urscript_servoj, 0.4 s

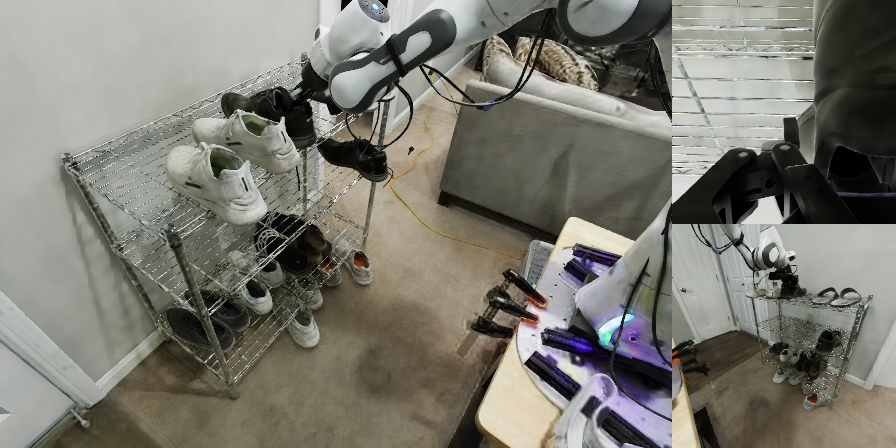R joints 0 40 2 -92 -2 172 1, 848 23 216, 64 2 -77, -5 100 -2, 42. Camera 220 673 661, 42 -58 -70, -79 -61 4
servoj([-0.0055, 0.7035, 0.0370, -1.5980, -0.0388, 2.9963, 0.0216])
rq_move(132)

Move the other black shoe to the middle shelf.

servoj([-0.0132, 0.7243, 0.0438, -1.5796, -0.0372, 3.0195, 0.0156])
rq_move(133)
